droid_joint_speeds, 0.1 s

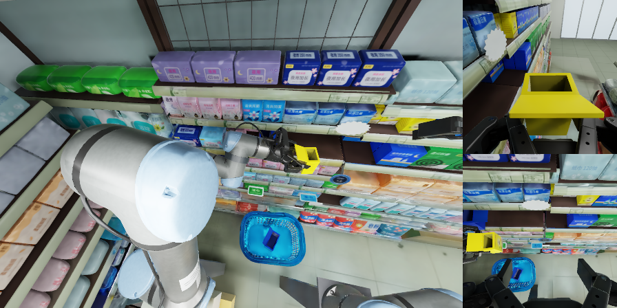R joints -72 -54 -111 -76 82 14, 375 -363 435, 50 1 -87, 2 -100 0, 88. L joints -102 -114 -125 7 30 47, 450 -160 180, 12 -91 -39, -99 -14 1, 63. Camera 68 1 765, 53 18 -83, 19 -98 -10

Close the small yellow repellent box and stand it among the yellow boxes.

[0.00, 0.00, 0.00, 0.00, 0.00, 0.00, 0.00, 0.10, 0.42, 0.18, -2.13, -0.25, 1.69, 0.74]
